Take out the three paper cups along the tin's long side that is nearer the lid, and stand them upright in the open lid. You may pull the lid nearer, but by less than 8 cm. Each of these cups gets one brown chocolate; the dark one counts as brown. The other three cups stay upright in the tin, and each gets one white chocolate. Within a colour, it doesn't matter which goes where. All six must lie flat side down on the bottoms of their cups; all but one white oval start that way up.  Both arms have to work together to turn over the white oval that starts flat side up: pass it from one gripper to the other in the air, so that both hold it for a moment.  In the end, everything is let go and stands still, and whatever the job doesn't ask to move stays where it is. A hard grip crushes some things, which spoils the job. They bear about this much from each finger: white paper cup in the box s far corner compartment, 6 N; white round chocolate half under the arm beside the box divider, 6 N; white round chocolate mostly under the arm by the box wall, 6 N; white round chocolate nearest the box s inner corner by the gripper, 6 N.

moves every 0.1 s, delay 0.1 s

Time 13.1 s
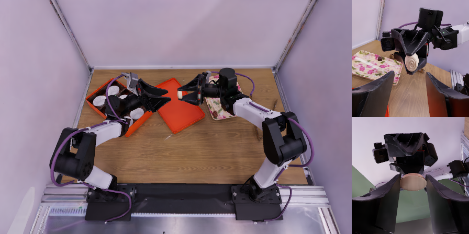C559 R499668375403510520504596471040 L487664373591474532525471408051

R495488498505500503490
R495488498505500503490
R496490497505500502490
R497493498504500501490
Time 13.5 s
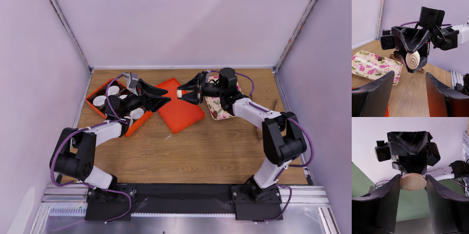C559 R498667375402508520502596473040 L487664373591474532525471408051

R499495500
R500496500
R500496500
R500496500
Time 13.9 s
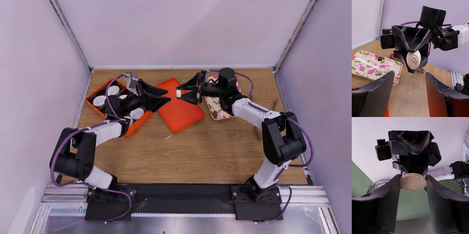C559 R497666375402507520502597474040 L487664373591474532525471408051

R500496499
R500496499
R500496499
R500496499
R500497499
R500497499
R500498500
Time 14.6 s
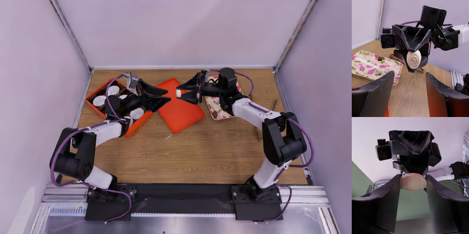C559 R497666375402507521502597475040 L487664373591474532525471408051

hold
hold
hold
L505497499
L511493499
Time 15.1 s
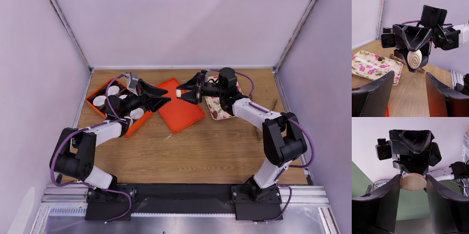C559 R497665375402507521502597476040 L487664373591474532525471408051

L517493500
L520496503
L518501506
L516506508497498500500
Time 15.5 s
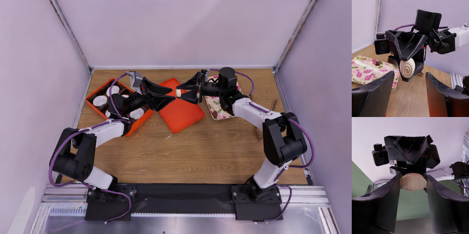C559 R497665375402507521502597476040 L493661371591472530523474406051

L513509510496498501500
L512513510495498501500
L508513509495499502500
L505512508496499502500
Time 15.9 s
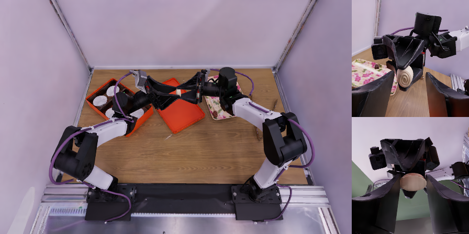C559 R497665375402507521502597476040 L496660372591471530523475406051

L502511507496499502500
L502511506496499501500
L502512505495500501500
L502512505495500501500
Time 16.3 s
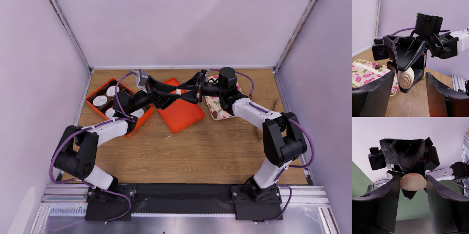C559 R497665375402507521502597476040 L497660373591471531524474406051

L502510504496500501468
L502506502497500501468
L501503500498500500477
L501501500499500500494
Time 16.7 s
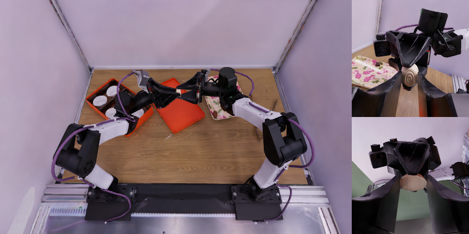C559 R497665375402507521502597476040 L497662374591473532525472407025

L501501500499500500494
L501501500499500500494
L501501500499500500504
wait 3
R501500500500500500519
R501500500500500500519
R501500500500500500516
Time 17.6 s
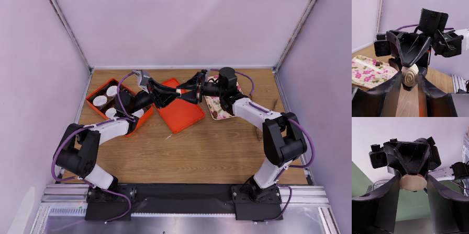C559 R497665375402507521502597476057 L498663374591474533525471408025

L498499500
L497498500
L497498500
R506501501 L492498499
R512501503 L487498497
R524504507 L475500493
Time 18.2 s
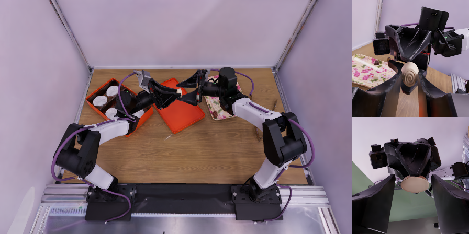C559 R497665375402507521502597476058 L498663374591474533525470408025

R536507511 L464502490
R546516518502499496500 L453509488500501503500
R550525521504496492500 L448514486499502506500
R547537524508491481488 L448523488493499515500
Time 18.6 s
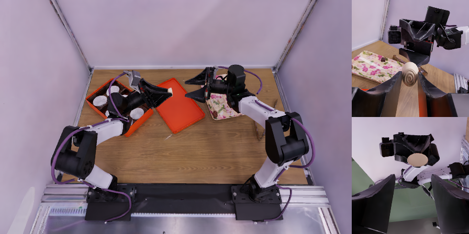C559 R508665380403507523502598478058 L487665376590475537529469409025

R544545527511488472488 L450532491487497524500
R543554524512485465491 L453542493481495531500
R546564519511483461500 L454551497477494535500
R552571520512483456500 L452559502473493537500
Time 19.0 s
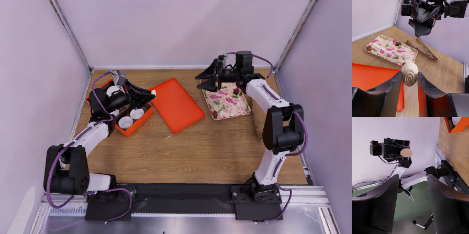C559 R518670392405522521521598494046 L471668376589493545541470414025

R561577524513483451500 L445566502470491540500
R567579523514482448500 L438569499469489542500
R569579519514481446500 L433571498468488545500
R569576511512481447500 L430574495466488546500
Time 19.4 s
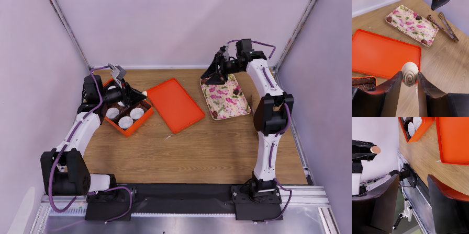C559 R531685408419555522558579518046 L457679383579530554561469427025

R565571502509483451500 L431573490466489546500
R559565504508484454500 L438571486467490543500
R554561513510486456500 L446567484470491540500
R544562518512487459500 L457561486474491536500
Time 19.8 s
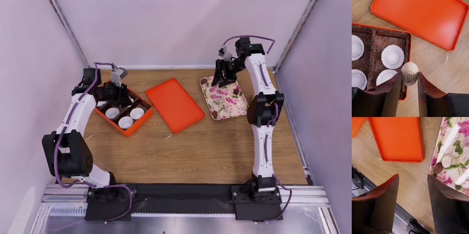C559 R545700412443579522580548535046 L440695385554569549579478444025

R535566515512488461500 L465556490478491534500
R523563511511489466500 L479547492483493529500
R514545511514489471500 L487539494487494524500
R508520515516492481500 L491529496492495515500
